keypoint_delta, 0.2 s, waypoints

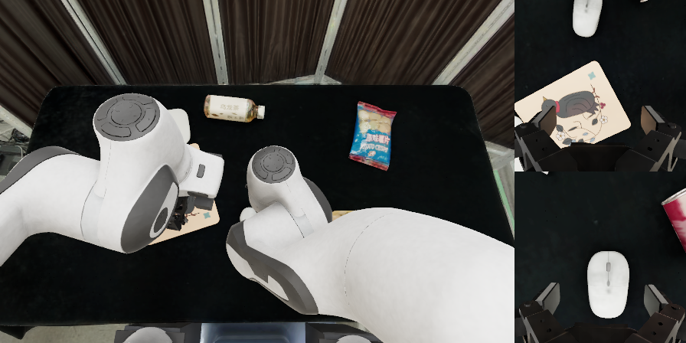R 27 768 189, 1 100 0, -36 0 -93, 85. L -144 614 183, -1 100 1, -17 1 -98, 85. Camera 857, 0 93 37, 100 0 0

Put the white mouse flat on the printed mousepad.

R559475495500501500500500500 L547536503496501501507501498
